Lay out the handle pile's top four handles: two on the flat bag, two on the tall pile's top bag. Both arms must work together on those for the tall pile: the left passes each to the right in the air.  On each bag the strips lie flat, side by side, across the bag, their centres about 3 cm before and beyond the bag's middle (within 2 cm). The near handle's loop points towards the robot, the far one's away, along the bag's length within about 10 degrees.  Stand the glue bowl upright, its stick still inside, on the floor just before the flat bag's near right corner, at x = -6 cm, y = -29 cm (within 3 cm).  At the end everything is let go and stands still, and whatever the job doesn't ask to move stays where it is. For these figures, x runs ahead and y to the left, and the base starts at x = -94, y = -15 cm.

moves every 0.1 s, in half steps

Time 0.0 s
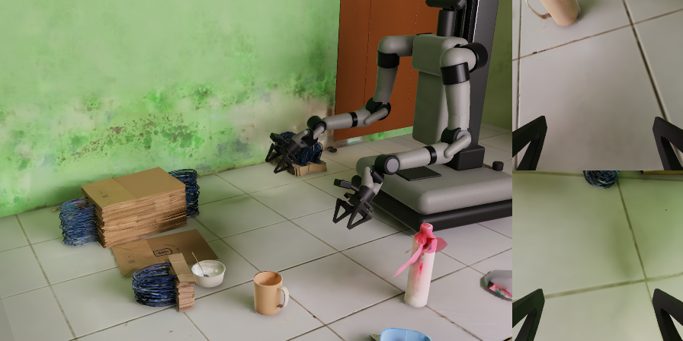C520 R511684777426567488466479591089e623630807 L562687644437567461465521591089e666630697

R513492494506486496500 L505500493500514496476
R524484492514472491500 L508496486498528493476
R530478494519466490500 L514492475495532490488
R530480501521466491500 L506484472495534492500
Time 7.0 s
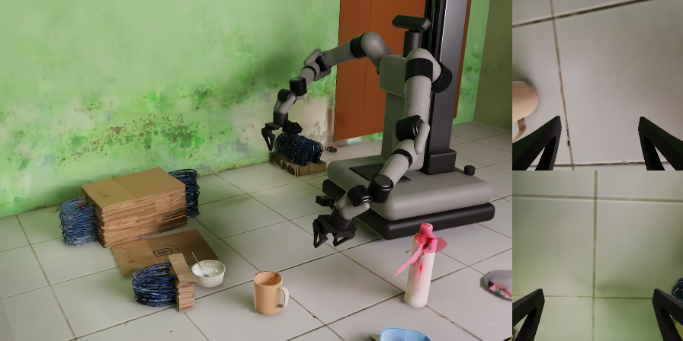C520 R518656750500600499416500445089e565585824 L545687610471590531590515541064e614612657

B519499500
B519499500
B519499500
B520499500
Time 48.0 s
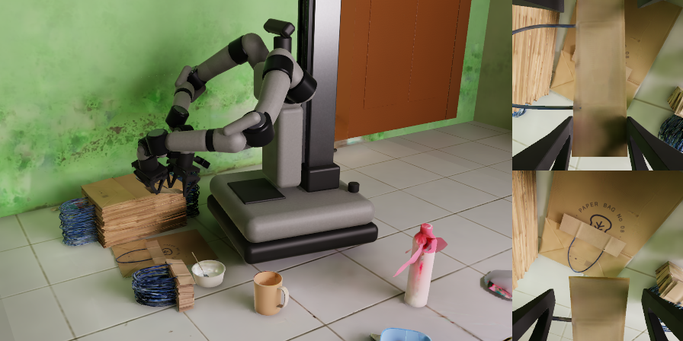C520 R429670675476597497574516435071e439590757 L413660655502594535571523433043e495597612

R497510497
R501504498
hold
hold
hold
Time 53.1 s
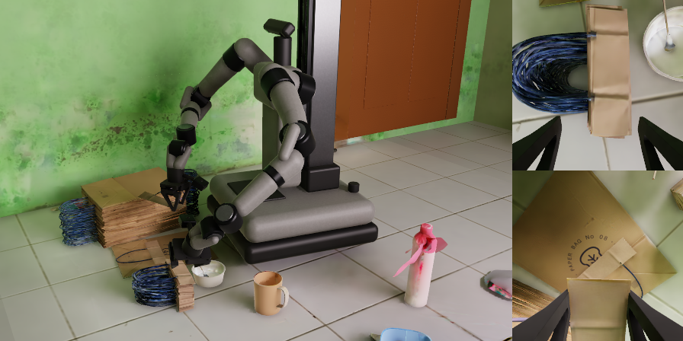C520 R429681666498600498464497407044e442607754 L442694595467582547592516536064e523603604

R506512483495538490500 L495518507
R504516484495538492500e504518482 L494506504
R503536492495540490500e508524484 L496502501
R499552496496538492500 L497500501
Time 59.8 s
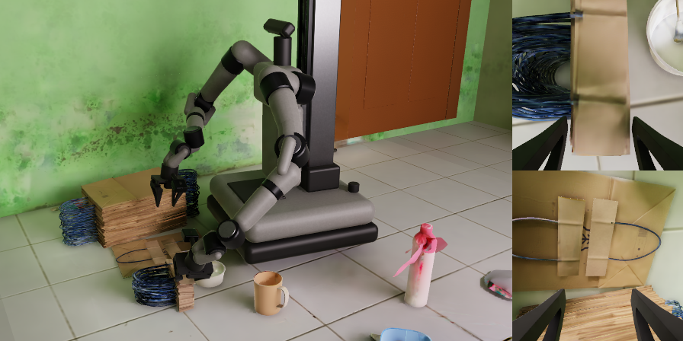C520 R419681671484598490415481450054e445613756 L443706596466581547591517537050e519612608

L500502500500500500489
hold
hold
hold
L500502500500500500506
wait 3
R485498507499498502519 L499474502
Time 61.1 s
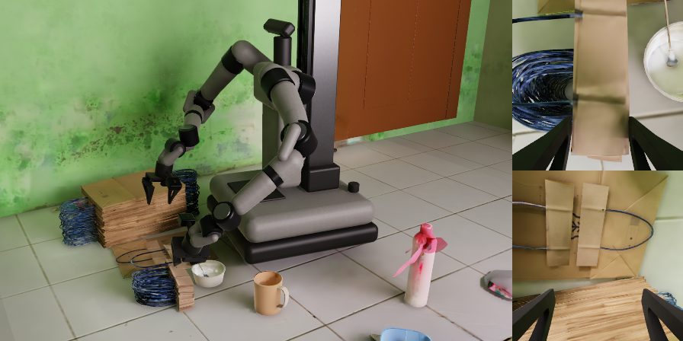C520 R413680674481598490416479449071e444611758 L440695602465581547591517537047e524602604

R474500508 L478478530499496502500
R473498505499496504500 L472482541500490500500
R467498509 L464476564501492503500
R478502507 L472478537499496504500
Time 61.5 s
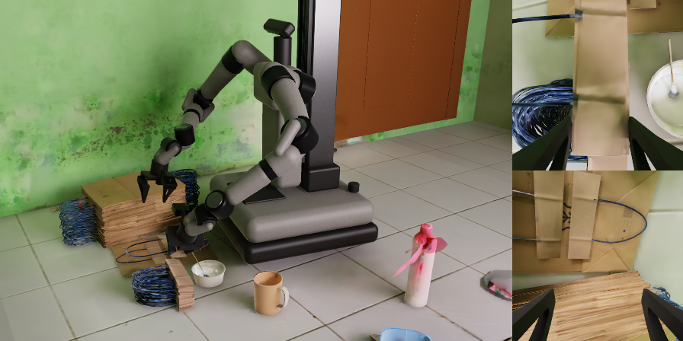C520 R408679676479597490417477448071e444610760 L435692612463581546590517541047e524599603

R479500505501500503500 L476480532499496502500
R475500506 L474484537498490499500
R470498506501498503500 L464476564499492502500
R478500507 L471480545
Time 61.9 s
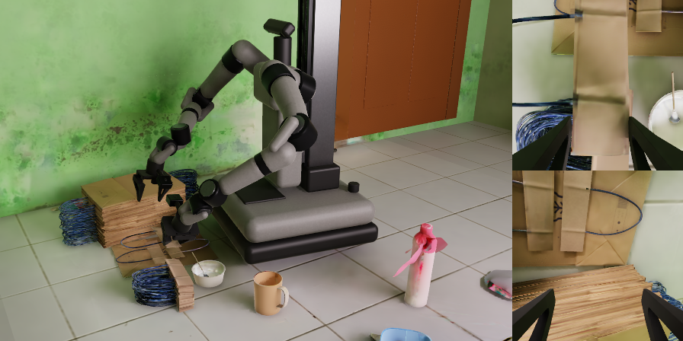C520 R404679677478597491418476448071e444609760 L430688621462581544588517545047e523598603

R481500506499498502500 L470480542501496504500
R476500506 L468484548499492502500
R469498510499498504500 L464478566501492503500
R478502507 L469480550
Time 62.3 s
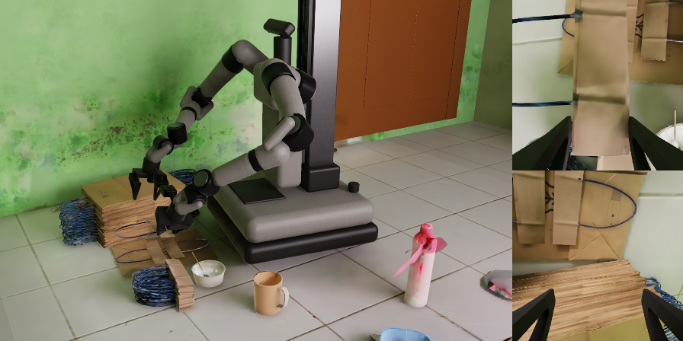C520 R400678679476597491419475447071e443609761 L424685630459581542586518548047e520598604

R479502505 L472482543499496502500
R473498505499498502500 L470482549500492500500
R469498508 L463476567501494503500
R479500505 L470480553
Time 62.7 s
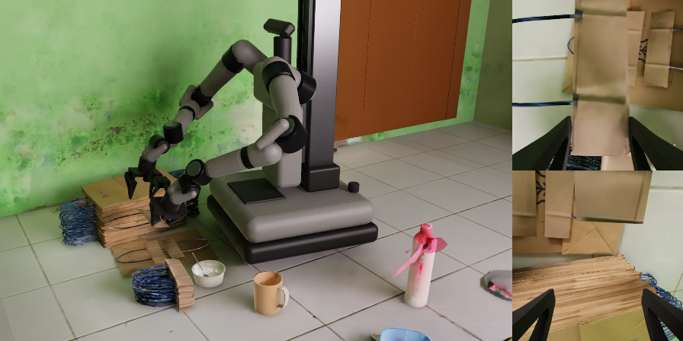C520 R396678680475596491420474446071e443608761 L418681640458581541584518551047e516600605

R482500504499500502500 L473482545499496502500
R482500502 L473484546500492500500
R478500501499498504500 L471480557501494503500e479524512
R480500501 L474480554
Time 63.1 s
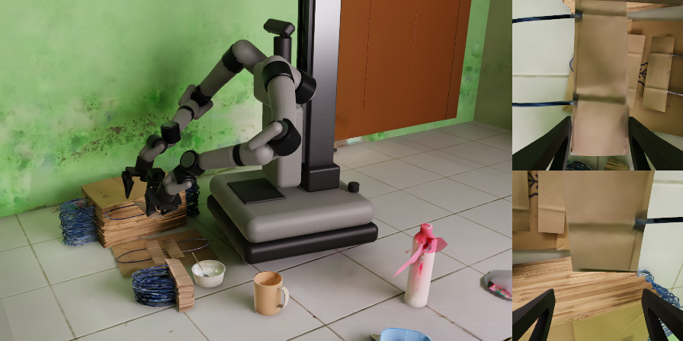C520 R394678681474596491420473446071e443608761 L413678649456581540582518554047e512602607

R487500500 L484490526
R493500491 L494498506
R496502482501498503500 L499502497
R503504475 L499502496
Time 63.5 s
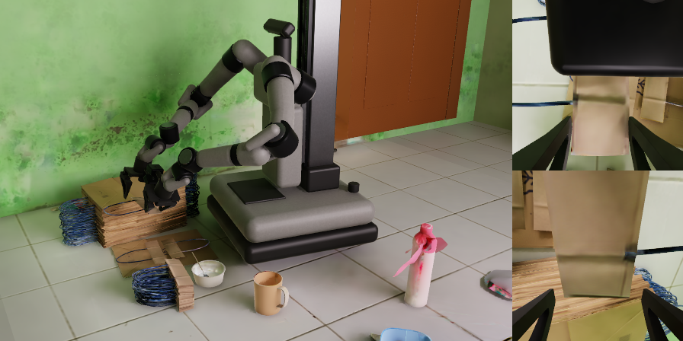C520 R392678680473596492421473446071e443608760 L412677652456580540582518554047e511604608

R510502472 L499502496
R511504481 L499502496
R507504488
R505504487
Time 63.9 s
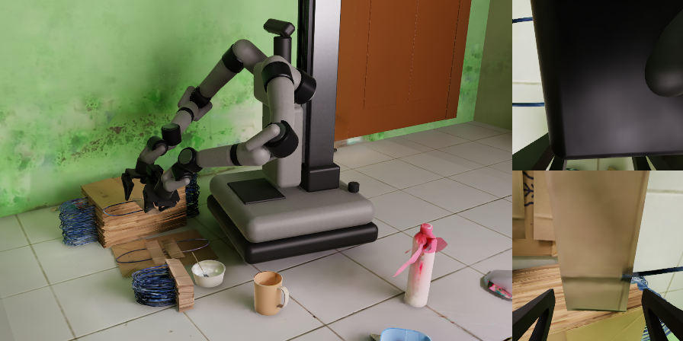C520 R394678676473596491421472445071e442608758 L412677651456580540582518555047e511604608

R505506485
R505506487
R503504492
R501504498
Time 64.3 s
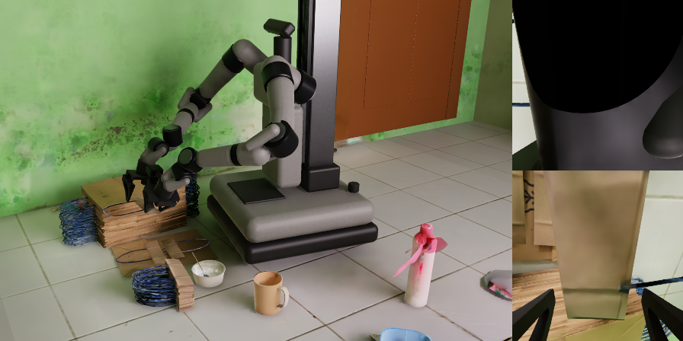C520 R395678674473596491421472445071e442609756 L412677651455580539582518555047e511604608

hold
hold
hold
hold
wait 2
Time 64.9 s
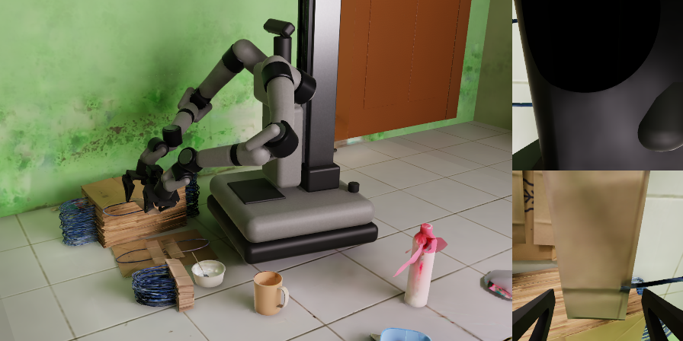C520 R395678674473596491421472445071e442609756 L412677651455580539582518555047e511604608

hold
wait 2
R500502500500500500472
R501502498500500500472
R501500498500500500485
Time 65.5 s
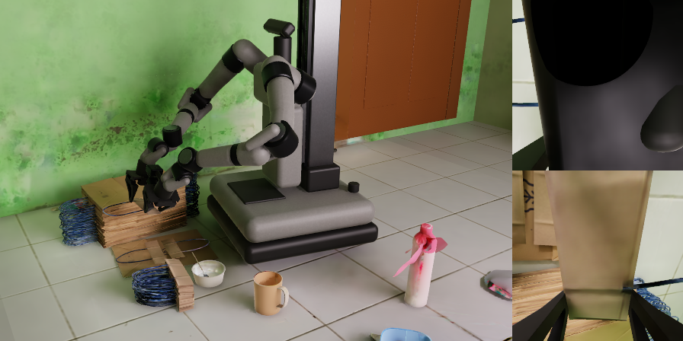C520 R395679674473596491421473445047e442609756 L411677651455580539581519555047e511603608

hold
hold
hold
R500502500498500499506
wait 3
L502502501500498500519
L502502501500498500519
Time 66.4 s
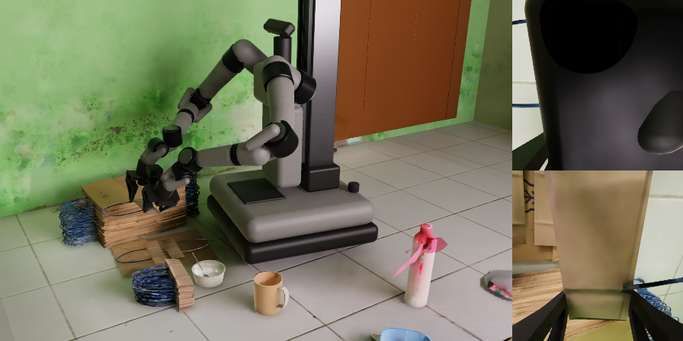C520 R395679674473596491421473445047e442609756 L411677651455580539581519555058e511603608

L500502500500500500513
L501504496
hold
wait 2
R493502508 L517492476
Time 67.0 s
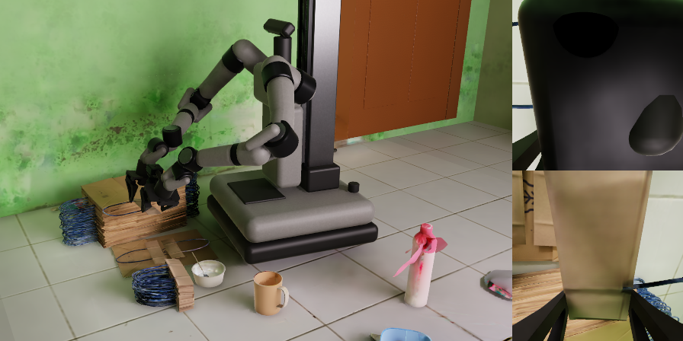C520 R395679674473596491421472445047e442609756 L412676651455580539581519555064e512603607

R487506519 L533480455
R489506517 L528484459
R491506526 L524498456501502498500
R485504535503500497500 L528502453503508499500
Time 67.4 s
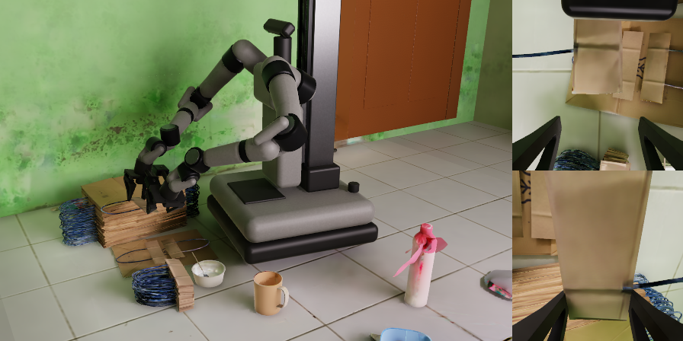C520 R392679678473596491421472446048e443609759 L418674643456580540582519553064e517598604

R479504541 L529506442
R477502551 L532522435499502497500
R475500559504500495500 L534526442501506498500
R469498568 L536530434501506498500
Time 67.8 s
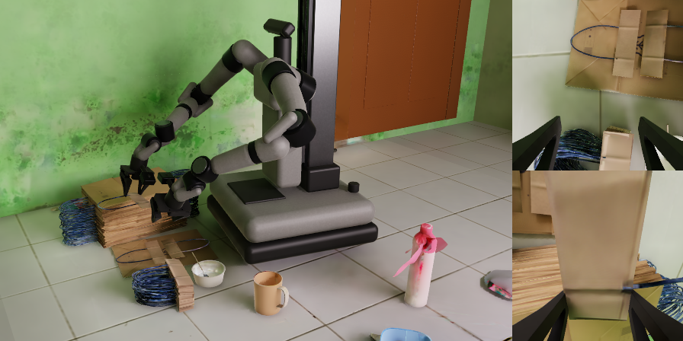C520 R387678689475596493420475446048e443606765 L424677631457580542584518551064e522594603

R481502546 L523520453
R480502548503500497500 L523520455499504497500
R477498551 L527520450501508498500
R470496566503500497500 L532528435501508498500
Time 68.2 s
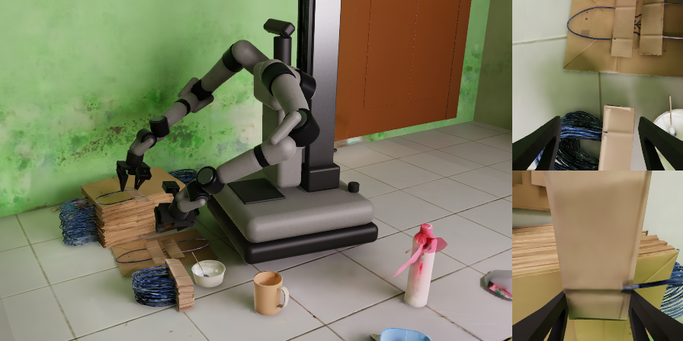C520 R382677699476597494419477445048e444603771 L428681621459580544586518547064e524594602

R478500554 L527524450
R480502548504500495500 L526522458501504498500
R475500557502500494500 L527520454503508499500
R465496573504502495500 L534530436499506497500
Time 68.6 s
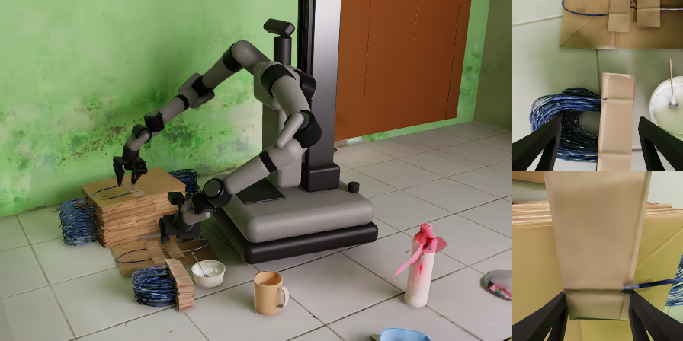C520 R378677709479598495419479445048e445600775 L434685610461580546588517544064e526595602

R477502558505504498500 L526524458
R482502551503502497500 L520522469501506498500
R478500556502500494500 L519522466503508499500
R467498573504502495500 L523530453501504498500
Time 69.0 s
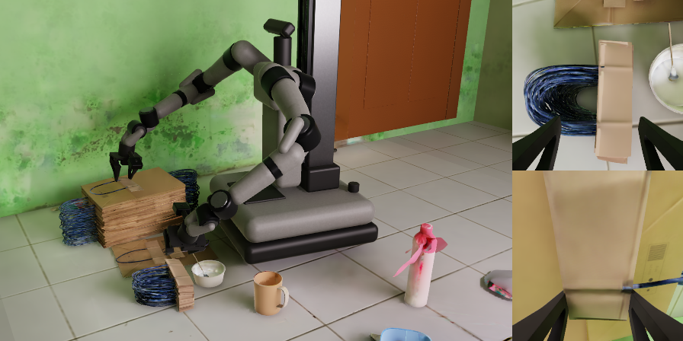C520 R372676719481598496418482445048e446597778 L438689601463581546589517541064e525598603

R476502560505504498500 L520524475
R484504543503500497500 L509524493
R485506537 L502524494502506501500
R480506544501502496500 L506526489
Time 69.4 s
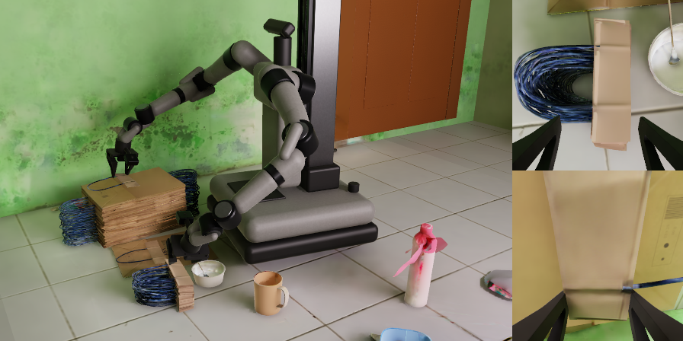C520 R368676729482598498418483446047e446596780 L441694597464581547590516540064e524602603

R486506538 L508522496
R493514525 L501518503
R496520518 L499516502
R498522516503500497500 L499514504
